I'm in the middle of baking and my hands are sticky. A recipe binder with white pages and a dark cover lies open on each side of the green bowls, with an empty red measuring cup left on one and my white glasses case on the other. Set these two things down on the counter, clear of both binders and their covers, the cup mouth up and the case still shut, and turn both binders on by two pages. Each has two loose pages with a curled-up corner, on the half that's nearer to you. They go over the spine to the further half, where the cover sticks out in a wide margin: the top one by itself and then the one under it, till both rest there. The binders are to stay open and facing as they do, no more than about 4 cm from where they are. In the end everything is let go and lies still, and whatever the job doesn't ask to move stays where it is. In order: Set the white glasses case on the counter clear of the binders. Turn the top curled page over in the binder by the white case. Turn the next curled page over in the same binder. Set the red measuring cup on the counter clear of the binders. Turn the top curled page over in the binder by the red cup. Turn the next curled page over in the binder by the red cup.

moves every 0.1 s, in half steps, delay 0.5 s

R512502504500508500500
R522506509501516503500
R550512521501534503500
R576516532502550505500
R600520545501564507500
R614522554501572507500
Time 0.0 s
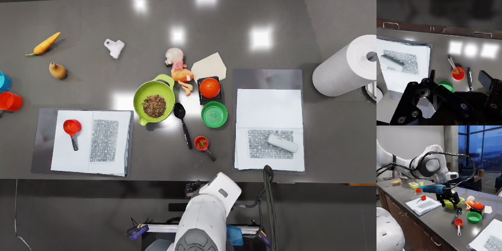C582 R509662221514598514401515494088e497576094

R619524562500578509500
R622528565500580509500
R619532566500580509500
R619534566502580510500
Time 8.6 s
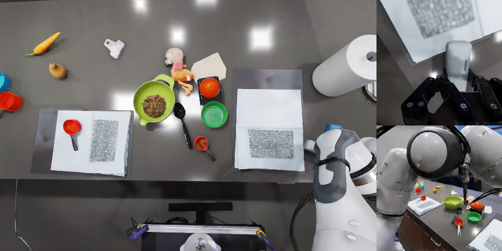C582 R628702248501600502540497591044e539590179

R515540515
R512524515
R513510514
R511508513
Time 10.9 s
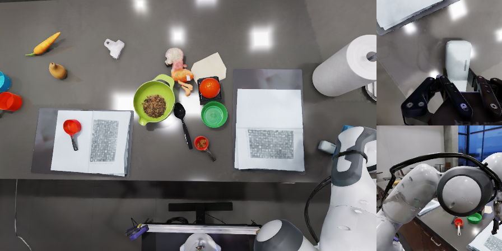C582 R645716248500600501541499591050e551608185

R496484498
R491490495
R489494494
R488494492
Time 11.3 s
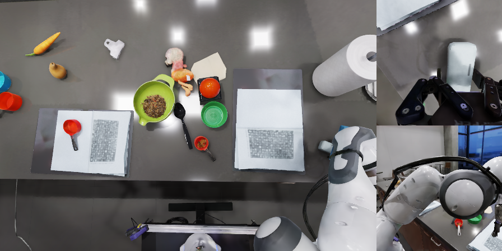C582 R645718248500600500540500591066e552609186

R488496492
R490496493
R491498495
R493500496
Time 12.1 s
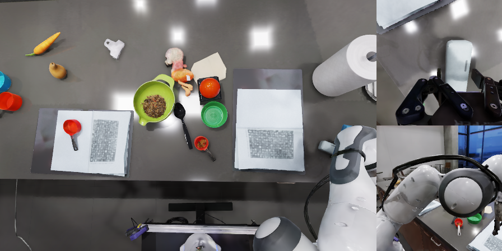C582 R645716248500600500540500592066e551608186

hold
hold
hold
R501480503
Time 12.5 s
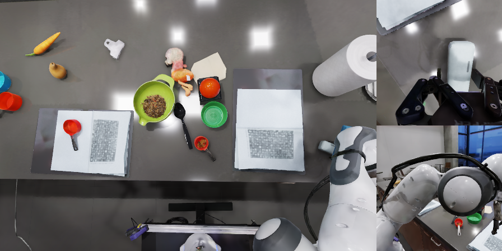C582 R645716247500600500540500591065e551607185

R501460503
R499428502503500499500
R496404498503496499500
R459398488510490498495
R424404477514484498495
R379438464517478498493
R352466460521476495500
R332490454521476495495
R325500450522476493500
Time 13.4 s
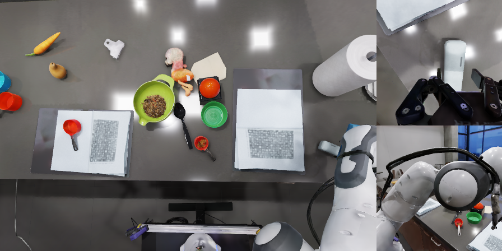C582 R645705249501600502540497592065e548601183

R326498448522476493495
R329494448522476491500
R335490449521476490494
R339486450522476489500
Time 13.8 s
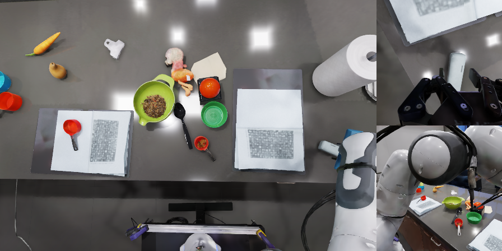C582 R629697246501599511532489594057e537587175

R342486452522478489494
R346488454520478488500
R349498456521478486495
R355506459523476487500
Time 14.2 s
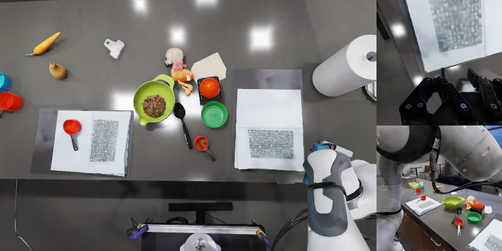C582 R604698240500598521523480595051e524574164

R379520464521478486494
R403528470518480487500
R444534482511486488500
R478538495506490488500
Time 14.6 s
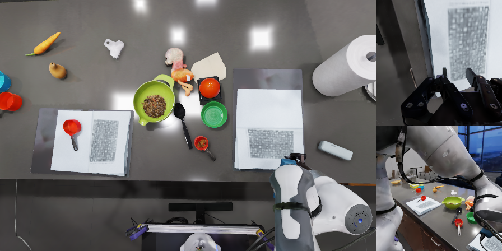C582 R579699234499595530514470594045e512568153

R504538505502494488500
R520540513501496489500
R528534512498496490500
R532524517497496492500
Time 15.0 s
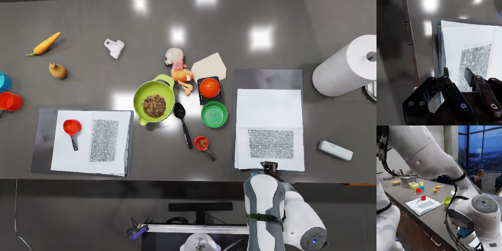C582 R561703230497592539506461592039e505566147

R534512517497496492500
R533506519498498490500
R531502518498498490500
R530502516498496490500
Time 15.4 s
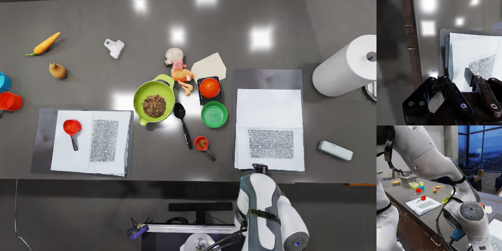C582 R556709228498591542504459591039e505566149

R527504514499498493500
R518506509
R512506504
R504504502
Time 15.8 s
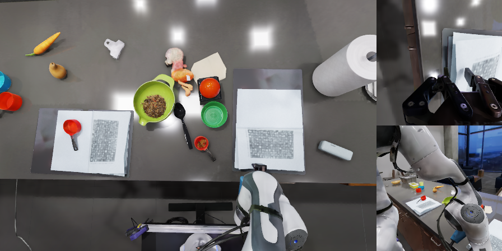C582 R557710228498591541503459591039e506567151

hold
R496496500
R496494498
R496494498
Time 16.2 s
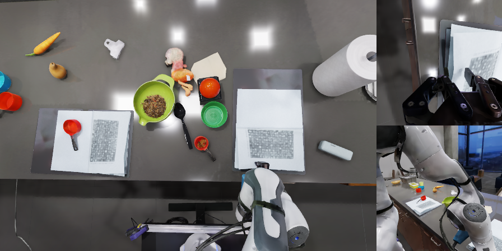C582 R560710230501591540501459591039e507567153

R496494498
R496494498
R496494498
R496494498
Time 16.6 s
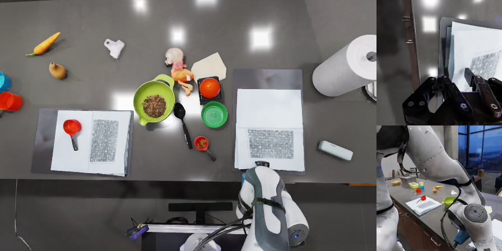C582 R560711230501592540501460592039e508567155

R496494498
R496496498
R497496496
R496500495
R496500495
R497500496
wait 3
